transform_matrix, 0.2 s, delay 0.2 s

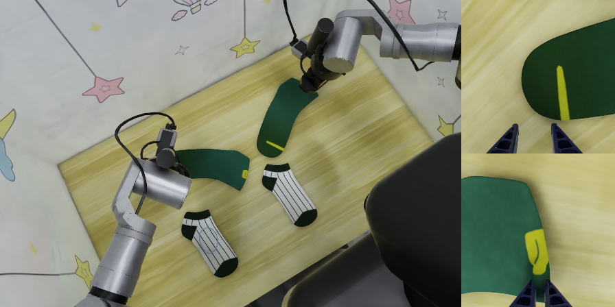R 427 -288 47, 15 -1 -99, 13 -99 3, 9. L 452 206 65, 36 -8 -93, -68 -70 -20, 27. Camera 177 166 1002, 22 -14 -97, -55 -83 0
right matrix: 0.981 0.128 0.145 0.427 0.130 -0.991 -0.008 -0.288 0.143 0.027 -0.989 0.047; gripper: 0.009
left matrix: 0.635 -0.684 0.359 0.452 -0.708 -0.701 -0.082 0.206 0.308 -0.202 -0.930 0.065; gripper: 0.027

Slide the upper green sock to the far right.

right matrix: 0.907 0.391 0.154 0.422 0.398 -0.917 -0.015 -0.316 0.135 0.075 -0.988 0.043; gripper: 0.000
left matrix: 0.398 -0.859 0.321 0.443 -0.885 -0.452 -0.114 0.193 0.243 -0.238 -0.940 0.063; gripper: 0.028
